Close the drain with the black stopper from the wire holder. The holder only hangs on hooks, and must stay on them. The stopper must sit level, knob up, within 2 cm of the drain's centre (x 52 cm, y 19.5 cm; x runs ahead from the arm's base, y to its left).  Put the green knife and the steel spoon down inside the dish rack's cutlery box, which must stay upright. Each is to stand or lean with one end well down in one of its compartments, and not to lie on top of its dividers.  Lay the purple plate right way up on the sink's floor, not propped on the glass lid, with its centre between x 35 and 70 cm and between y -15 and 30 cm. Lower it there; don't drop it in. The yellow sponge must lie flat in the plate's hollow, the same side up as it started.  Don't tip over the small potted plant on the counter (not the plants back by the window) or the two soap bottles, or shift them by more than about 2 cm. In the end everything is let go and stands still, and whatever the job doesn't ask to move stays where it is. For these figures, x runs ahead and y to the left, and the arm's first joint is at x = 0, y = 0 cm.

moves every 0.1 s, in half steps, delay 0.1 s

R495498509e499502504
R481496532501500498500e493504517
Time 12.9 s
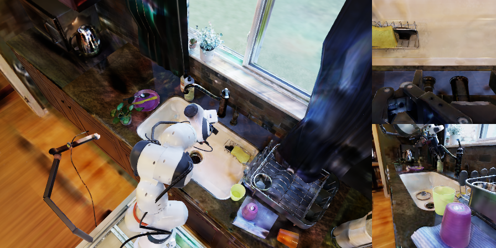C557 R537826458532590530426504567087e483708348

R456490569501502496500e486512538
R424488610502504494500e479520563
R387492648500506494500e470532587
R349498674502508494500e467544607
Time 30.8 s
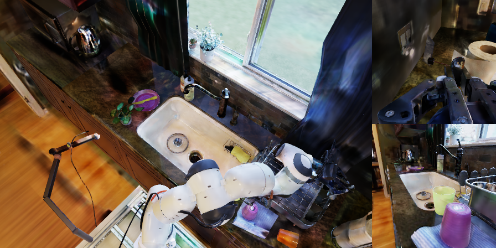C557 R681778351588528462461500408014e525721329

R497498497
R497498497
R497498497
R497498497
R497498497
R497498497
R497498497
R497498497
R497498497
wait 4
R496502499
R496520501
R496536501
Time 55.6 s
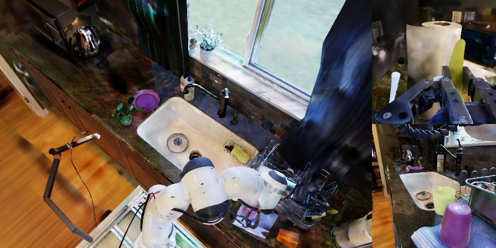C557 R663802333588509453452500412021e521719329

R509578511
R512562509
R512546508
R514536508
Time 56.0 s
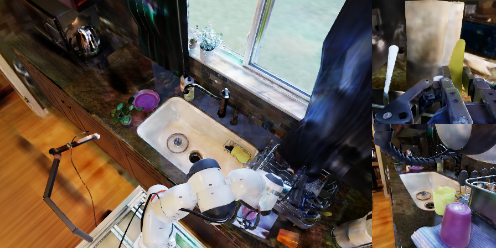C557 R662812333587509452452500412021e526722330

R515524506
R514516508
R516512509
R516508509
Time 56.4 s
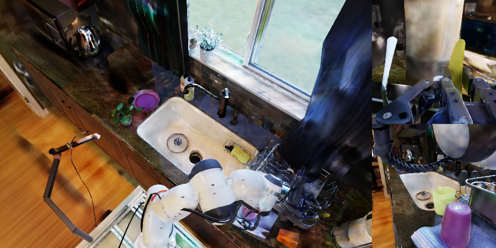C557 R662814333587509452452500412021e527724330

R516508509
R517508507
R515508506
R511508505
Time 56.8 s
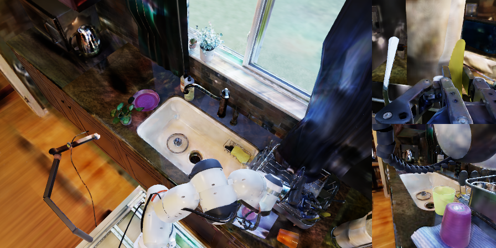C557 R663814334588509453453500412021e528724330

R508506502
R504502501
hold
R499498496
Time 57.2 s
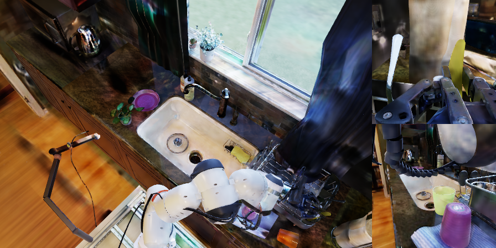C557 R664815335588509453453500412021e529725331

R499498496
R499498496
R499498496500500500529
R499498496500500500529
R499498496500500500528
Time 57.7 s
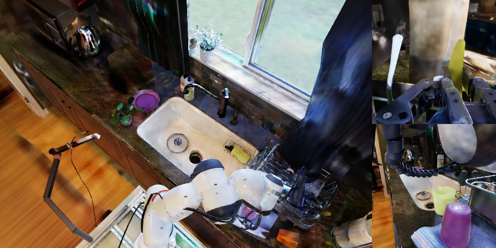C557 R664815334588508453453500412033e529725331

R498498499500500500521
R496500505502498501512
R496500507
R496500507
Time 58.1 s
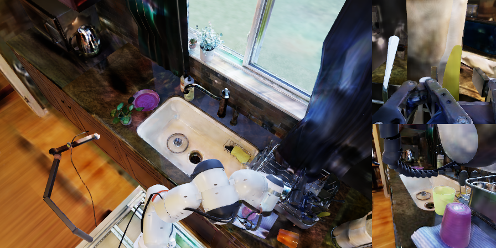C557 R664815333588508453453500412050e529725331

R496500505
R496500505
R496500505
R495502503
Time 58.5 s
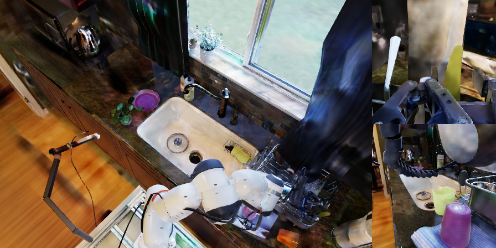C557 R664815334588508453453500412050e529725331

R496502501
R496502499
R497500497
hold
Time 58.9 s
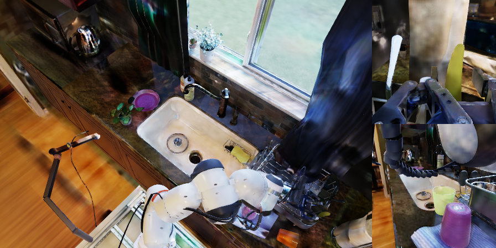C557 R664815334588508453453500412050e529725331

R499498498
R499498496
R499500496
hold
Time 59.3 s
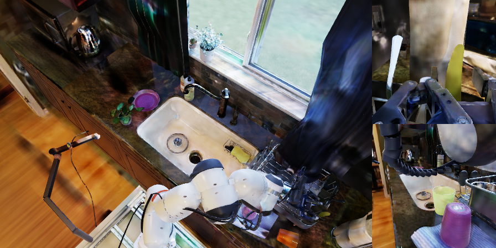C557 R664815334588509453453500412050e529725331

hold
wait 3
R484486506
R468472510
R437446520
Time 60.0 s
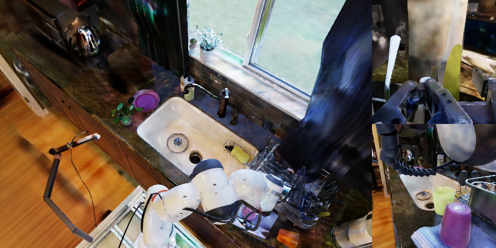C557 R662813335588508454454500411050e526722331

R407428529
R371432556504498507500
R344442578508496515500
R327454596509492521500
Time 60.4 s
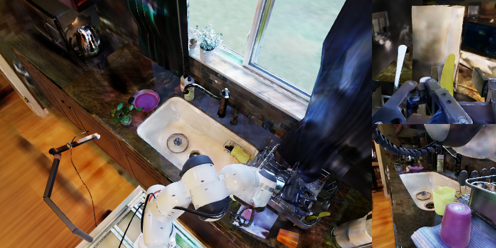C557 R647806344589513457457502410050e513715332

R321460601508490523500
R321462601508490523500
R322464597506490522500
R326466598506490522500
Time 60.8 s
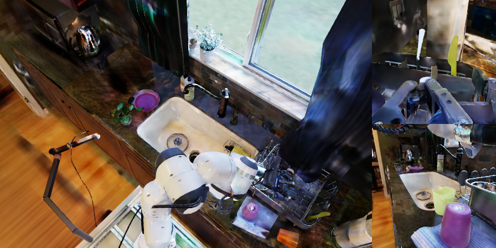C557 R626802359590525464462503408050e494708334

R328466598506490522500
R332470599509490521500
R334472600509488521500
R335476602509488521500
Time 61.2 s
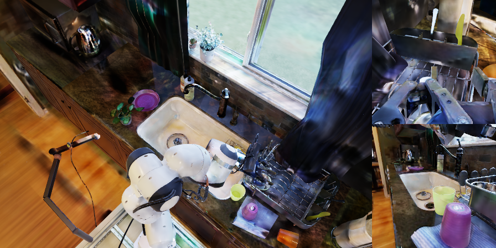C557 R598799377588538472468505405050e472705331

R337482605510488524500
R340488608510486524500
R341494610510486524500
R343502613510486524500
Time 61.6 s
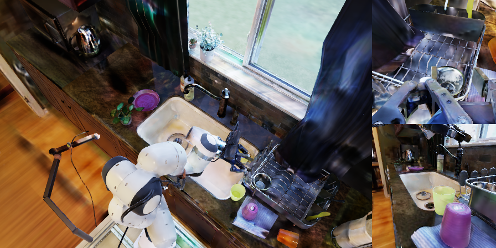C557 R575799394585549482474509404050e459706326

R344510615510486525500
R346518616510486525493
R349522614508488525493
R350528617506488524491
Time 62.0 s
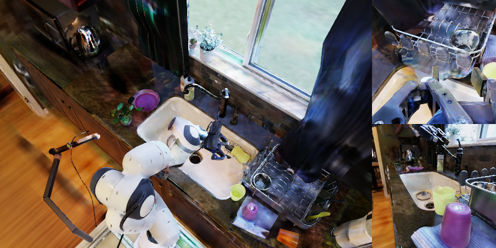C557 R552802411580559493481514403042e455707322

R351530621505488526500
R351540627507488529493
R352548632507490529500
R352556634506490531494
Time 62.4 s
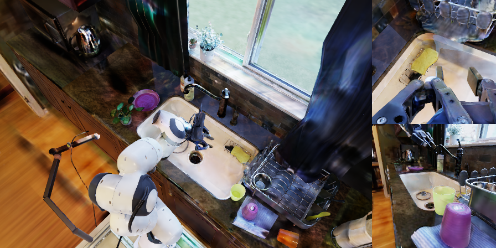C557 R530806427574567504489519402035e458706324

R351560636506488533500
R350562639507484535494
R350562641506482537500
R346564647507476541493
